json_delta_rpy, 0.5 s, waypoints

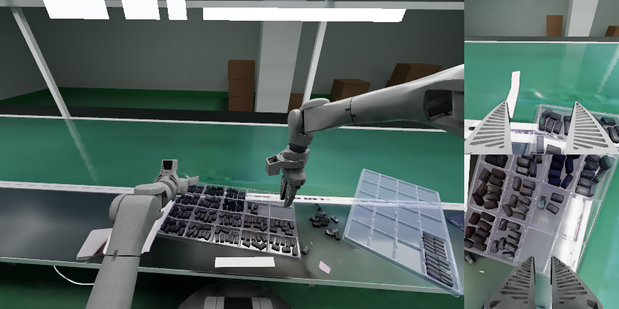R 416 -182 60, 1 1 -100, 99 16 1, 32. L 510 241 86, 87 2 -49, 1 -100 -2, 119. Base. Camera -119 24 600, 85 1 -53, 2 -100 1

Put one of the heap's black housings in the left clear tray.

{"right": {"position": {"x": 11.1, "y": -52.9, "z": -1.7}, "rotation": {"roll": 0.3, "pitch": 0.0, "yaw": -38.4}}, "left": {"position": {"x": 0.2, "y": -0.1, "z": -0.3}, "rotation": {"roll": 0.1, "pitch": 0.0, "yaw": 0.0}}, "base": {"forward": -0.2, "left": -0.2, "turn_left": 0.0}}
